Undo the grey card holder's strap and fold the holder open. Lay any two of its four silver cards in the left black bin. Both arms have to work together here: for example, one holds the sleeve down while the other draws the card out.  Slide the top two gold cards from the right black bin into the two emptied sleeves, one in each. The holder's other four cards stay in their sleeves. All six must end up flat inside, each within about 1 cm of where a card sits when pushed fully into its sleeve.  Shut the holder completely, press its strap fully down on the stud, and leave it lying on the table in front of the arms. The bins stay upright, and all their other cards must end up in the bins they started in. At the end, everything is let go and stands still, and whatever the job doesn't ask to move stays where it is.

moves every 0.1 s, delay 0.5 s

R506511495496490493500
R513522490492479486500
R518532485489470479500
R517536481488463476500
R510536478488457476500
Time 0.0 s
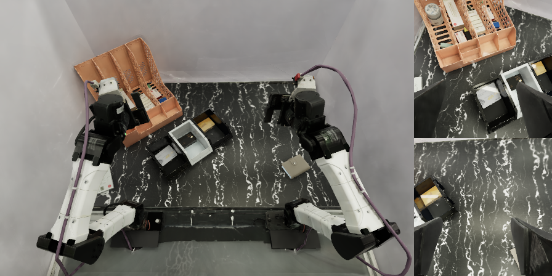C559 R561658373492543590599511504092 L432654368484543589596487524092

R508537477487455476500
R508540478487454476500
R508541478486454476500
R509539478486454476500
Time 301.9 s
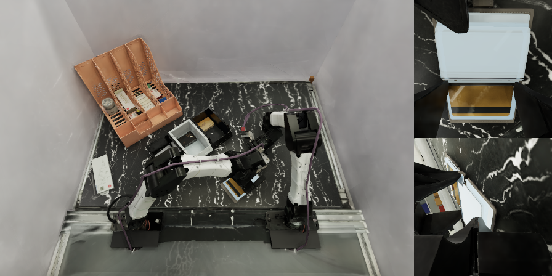C559 R544736351429552452540585534000 L536736336533591524561499421084

L501493501
L501493501
L501493501
L501494501
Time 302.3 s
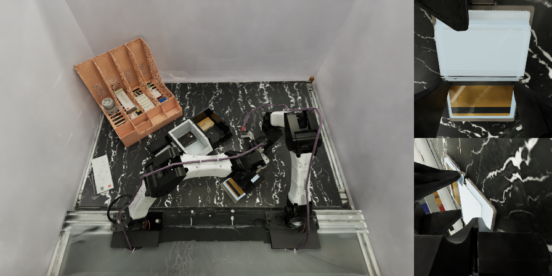C559 R544736351429552452540585534000 L535736336533591524561499421084

L502494501
L501494501
L502495501
L502496501
L502496501
L502497501
L502497501
L502497501
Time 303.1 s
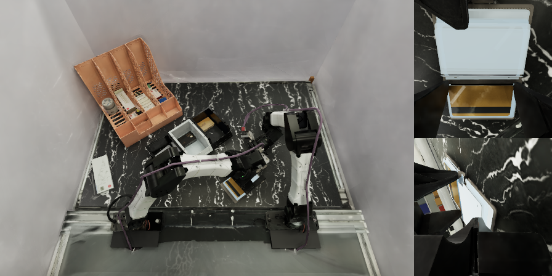C559 R544736351429552452540585534000 L535736336532592523561498420084

L502497501
L502498501
L502498501
L502499501
L502499501
L501499502
L501499502
L502499501
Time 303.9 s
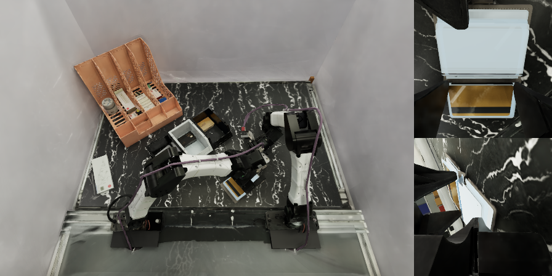C559 R544736351429552452540585534000 L535735336533592523561498420084

L502499501
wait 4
L499500498501500498500
L496501496502500497500
L495502496502500497500
L492504495503499497500
L490507493
L489510492502499500500
L490511493
L490512494
L490513494500500503500
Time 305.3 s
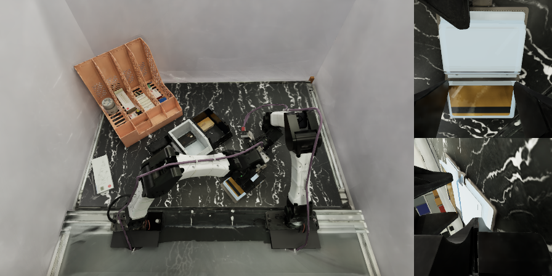C559 R544736351429552452540585534000 L535733336538589526561497421084

L490514494499501504500
L489514494499501504500
L489513494499501504500
L489513494499501504500
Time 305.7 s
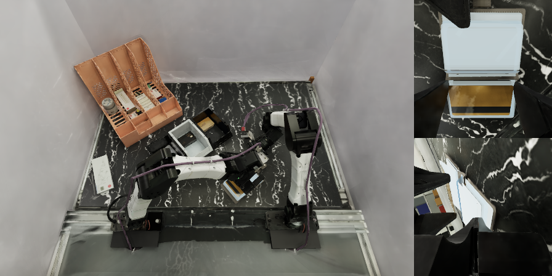C559 R544736351429552452540585534000 L535732336540587528561497421084

L491511495499501504500
L492508495499500504500
R498494496496501501500 L501502500
R497491494494502502500 L506499503
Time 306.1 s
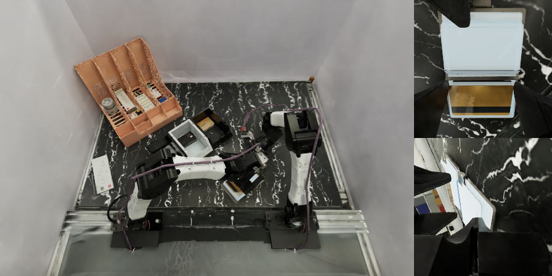C559 R544736351429552452540585534000 L535733336540587528561497421084

R497491493494502502500 L506499503
R497491494494502502500 L506499503
R497492495495501502500 L506499503
R497494497496501502500 L506499503
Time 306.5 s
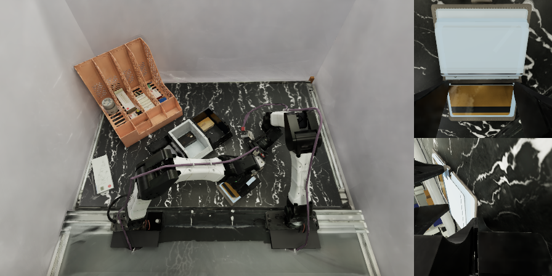C559 R544739353431556454540583539000 L531736333535590526561499421084

R497496499 L506499503
R498497500 L506499503
R498498502 L506499503
R499500503 L506499503
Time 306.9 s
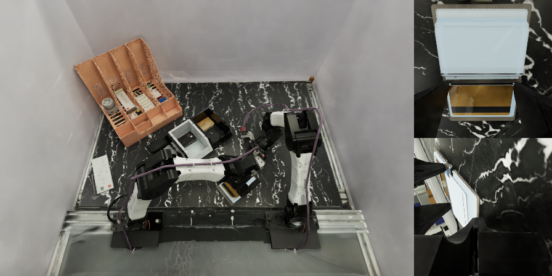C559 R544738351431554452541584536000 L531736333535590526561499421084

R499500503 L505499502
R500500503 L505499502
R500501503 L504499502
R500501503 L502500502
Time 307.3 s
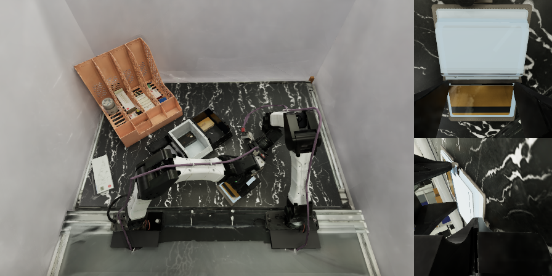C559 R544736350430551451540586533000 L531736333535590526561499421084

R500501502
hold
hold
hold
